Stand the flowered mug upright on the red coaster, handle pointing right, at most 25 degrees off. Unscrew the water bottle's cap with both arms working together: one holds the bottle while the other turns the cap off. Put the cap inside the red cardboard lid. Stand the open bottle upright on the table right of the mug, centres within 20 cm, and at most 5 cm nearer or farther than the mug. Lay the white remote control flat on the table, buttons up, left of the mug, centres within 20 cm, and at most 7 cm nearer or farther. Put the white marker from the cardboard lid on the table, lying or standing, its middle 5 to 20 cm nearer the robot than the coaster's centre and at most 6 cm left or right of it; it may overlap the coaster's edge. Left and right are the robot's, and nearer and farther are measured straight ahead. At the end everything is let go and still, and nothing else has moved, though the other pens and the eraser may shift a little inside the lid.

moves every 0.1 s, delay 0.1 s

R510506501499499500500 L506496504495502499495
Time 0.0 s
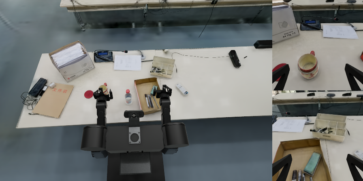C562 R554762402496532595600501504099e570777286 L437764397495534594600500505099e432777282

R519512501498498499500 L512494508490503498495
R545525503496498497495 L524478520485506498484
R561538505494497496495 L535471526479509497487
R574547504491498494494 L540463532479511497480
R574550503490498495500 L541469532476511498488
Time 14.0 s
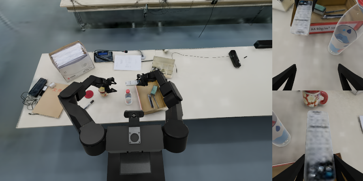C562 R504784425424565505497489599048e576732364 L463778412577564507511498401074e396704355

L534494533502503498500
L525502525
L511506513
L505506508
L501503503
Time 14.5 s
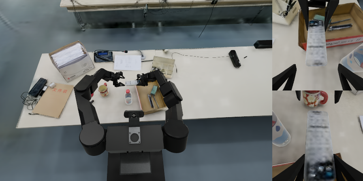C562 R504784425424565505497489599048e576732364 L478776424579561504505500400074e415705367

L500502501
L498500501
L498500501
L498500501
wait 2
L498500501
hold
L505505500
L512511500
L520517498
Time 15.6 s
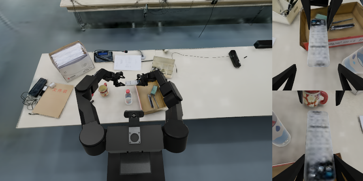C562 R504784425424565505497489599048e576732364 L479778425578562506507501400074e417706367

L525518497
L521515498
L515511500
L508507501
L506504501
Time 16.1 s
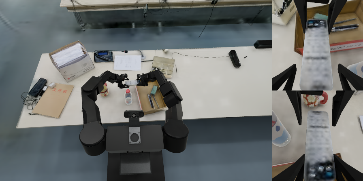C562 R504784425424565505497489599048e576732364 L487785424579562505506500400074e424710369

L504502500
L503501500
L503501499
L503501499
L503500498500501499460
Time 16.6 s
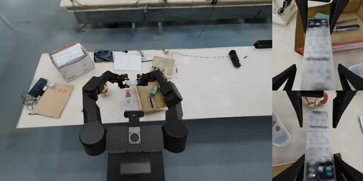C562 R504784425424565505497489599048e576732364 L488786425578562506507500400074e426711369

L503500498500501499460
L502501499500501500460
L502500499500501500460
L502500500500501500460
L502499500500501500460
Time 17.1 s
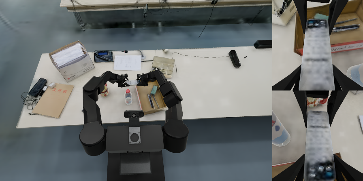C562 R504784426424565505497489599048e576732364 L488786425579561505506500400047e426711369

R500500500500500500528
R500500500500500500528 L502499499
R499500500500500500525 L502499499
R500500500500500500506 L500498501
L499498501
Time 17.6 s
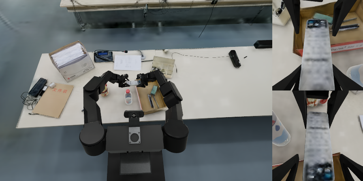C562 R504784425424565505497489599074e576732364 L489786424579562504505500400047e427711370

hold
hold
R507494500 L489496501
R514487499 L480493501
R531471500500504497500 L458490500500496500490
R546459501500509494500e539502481 L436486501501492501490
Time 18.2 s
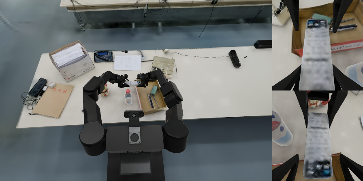C562 R507781424425566503497491600074e578732363 L486786423579561503504499400047e424711368

R543456501498516492489e539505477 L424487498501486500490
R537464498495519485489 L428488495501482499490e427502461
R518472493495514489489 L436491487500482498490e432506455
R509474493497510492500 L439497483499481496490
R508483496498508494495 L436497483500482498490
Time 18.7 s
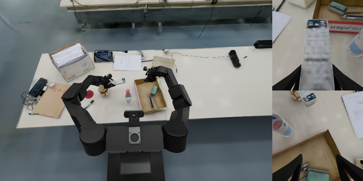C562 R523763426440579516525499597060e592733355 L452782422574562526533500406047e395709353

R508490496499504496500 L434493488501481499490
R505497496 L433495488501480499490
R503500497e509492500 L433499486500479499490e465499455
R503502498e509490500 L433505484499478500490e470502456
R506501499501500497500 L433506486500476499490
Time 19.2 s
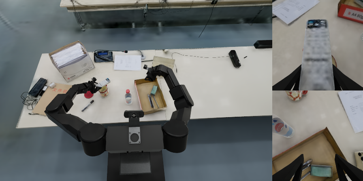C562 R524760424444581517531501595056e594732355 L419783416560562551565500424047e376709333

R504496502 L434510486500476500490
R502496501 L435513485500476500490
R502497501 L436519484500475500490
R502498501 L436522484500475500490
Re505492502 L438525484500475501490
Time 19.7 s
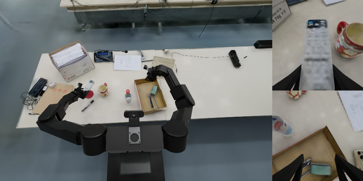C562 R525759424445581518531500595056e596730355 L389791410533561572591499459047e369710319

Re505492502 L435526486500474502490e498515484
L444523487500478502490e500515487
L454520491500481501490
R498500499 L473514496500488500490
R498500499 L485509500501492499490
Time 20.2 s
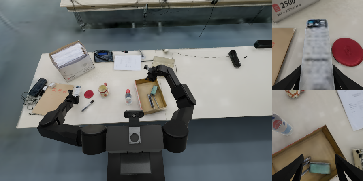C562 R526759425446582519531499595056e597728355 L365803402504562578600501494047e369716313

L490505499501495499490
L492502498
L495499500
L496498501
L497498501
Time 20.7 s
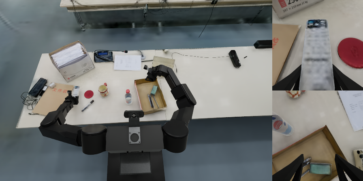C562 R525759424445582518531499595056e597728355 L362805402501562579600500499047e370718314

L497499501
L497499501
L497500500
hold
hold
hold
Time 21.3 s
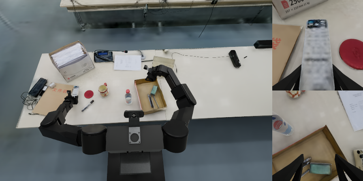C562 R525759424445582518531499595056e597728355 L361805402500561579600500500047e370718314

hold
L501505500
L502510500
L503518499
L502522499
L500522498
L498519497
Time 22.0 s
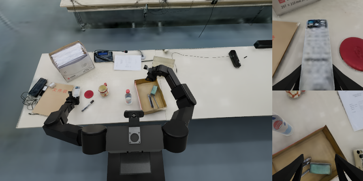C562 R525759424445582518531499595056e597728355 L363810403501560580600498500047e372722316

L497513496
L497510496
L499506497
L501504498
L502503498
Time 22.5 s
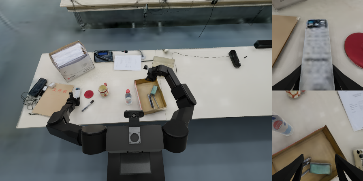C562 R525759424445582519531499595056e597728355 L362814403500560580600499501047e375725318

L502503498
L502503498499501501524
L502503498499501501524
L502502499499501501522
L502501499
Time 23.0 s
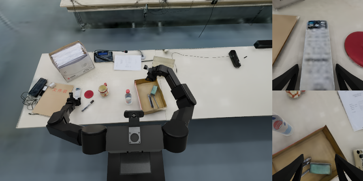C562 R525759424445582519531499595056e597728355 L362815403500561579600500501068e375725318

hold
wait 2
L501493498
L501486495
L506469491499499499505
L502455487497495500505
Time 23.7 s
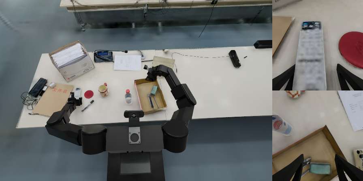C562 R525759424445582519531499595056e597728355 L364813402499562579600500501071e374724317

L525449502494490499520
L550451520492485497517
L579455531494488493516e506505512
L587459533495490491508e514515522
L585468526495491492507
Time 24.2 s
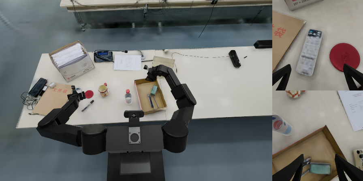C562 R525759424445582519531499595056e597728355 L374795403477575562596505529095e369715314

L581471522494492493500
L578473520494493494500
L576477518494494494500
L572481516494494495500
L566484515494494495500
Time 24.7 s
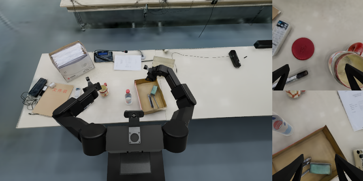C562 R525759424445582519531499595056e597728355 L409785411474585545588501548100e382722333

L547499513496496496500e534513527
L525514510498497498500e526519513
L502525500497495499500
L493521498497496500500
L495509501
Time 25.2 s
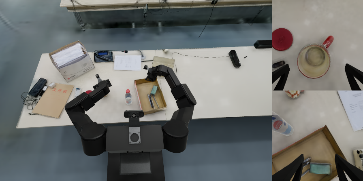C562 R525759424445582519531499595056e597728355 L427786416476588540586500551100e395727345

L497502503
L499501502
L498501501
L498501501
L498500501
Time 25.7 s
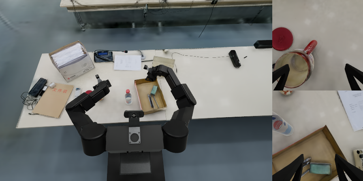C562 R525759424445582519531499595056e597728355 L426787416476589540585500552100e395728345

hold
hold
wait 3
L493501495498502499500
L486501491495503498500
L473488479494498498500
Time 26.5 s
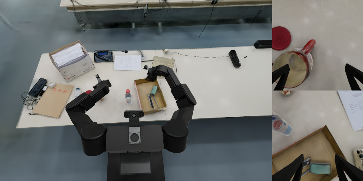C562 R525759424445582519531499595056e597728355 L427788416479590538586499551100e394727344

L462473471494493498500
L475483479498495499500
L489499492501497500500
L499510495
L501513495
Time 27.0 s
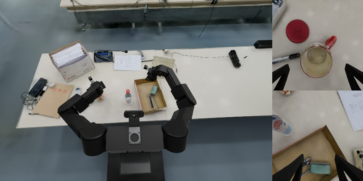C562 R525759424445582519531499595056e597728355 L415785407479593529581500558100e386723339

L501505499
hold
hold
hold
L499507500
L499515500
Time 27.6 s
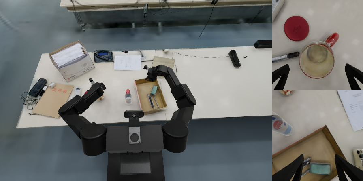C562 R525759424445582519531499595056e597728355 L416788406479593529581500558100e387726338

L499526499
L499531499
L498527499
L497521499
L498514501
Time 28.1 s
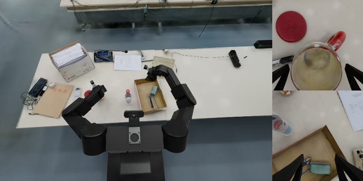C562 R525759424445582519531499595056e597728355 L416799406479593529582500558100e390732336

L499512501
L500509500
L500507499
L500503500
hold
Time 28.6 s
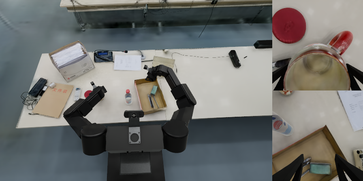C562 R525759424445582519531499595056e597728355 L415803407479593529581500558100e391734336

hold
hold
L501501500500500500460
L501500500500500500460
L501500499500500500460
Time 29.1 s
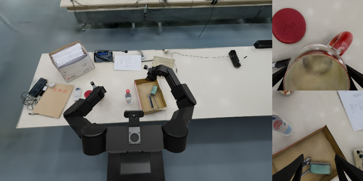C562 R525759424445582519531499595056e597728355 L415803407479593529581500558090e391734336

L501500499500500500460
L501500499500500500460
L500491501500503500490
L498482502500505500490
L491480509501516500490e482480496
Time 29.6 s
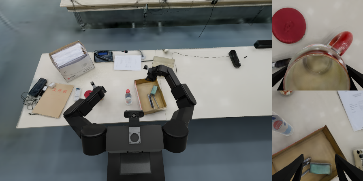C562 R525759424445582519531499595056e597728355 L416803406480594528582500557090e391733336

L480479519503525501490e476473493
L467482522503525503490
L462486523503525504490
L459491519502525504490
L457492515502524504490
